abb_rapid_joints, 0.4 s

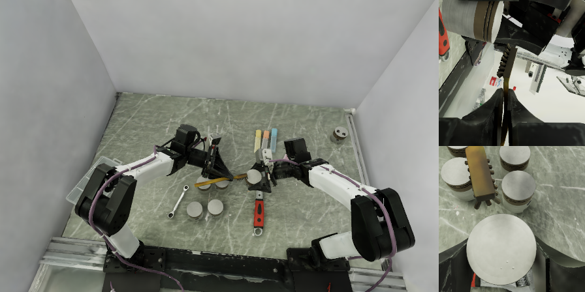R joints 17 84 43 -15 -63 -54, 248 -88 107, 0 93 -36, 100 1 2, 56. L joints -28 99 57 1 68 -62, 232 -9 174, -19 -95 -24, 14 -27 95, 6. Camera -109 26 901, 53 0 -85, -1 -100 0
T_ROB_R: MoveAbsJ [16.6,84.1,42.7,-14.6,-63.2,-54.1], vmax, fine, tool0;
T_ROB_R: g_MoveTo 55.5;
T_ROB_L: MoveAbsJ [-28.0,99.2,56.7,0.8,67.9,-62.4], vmax, fine, tool0;
T_ROB_L: g_MoveTo 6.3;

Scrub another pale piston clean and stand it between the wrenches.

T_ROB_R: MoveAbsJ [22.7,99.8,43.4,3.4,-58.6,-47.0], vmax, fine, tool0;
T_ROB_R: g_MoveTo 14.5;
T_ROB_L: MoveAbsJ [-19.4,96.6,61.1,-24.8,73.3,-42.5], vmax, fine, tool0;
T_ROB_L: g_MoveTo 0.0;
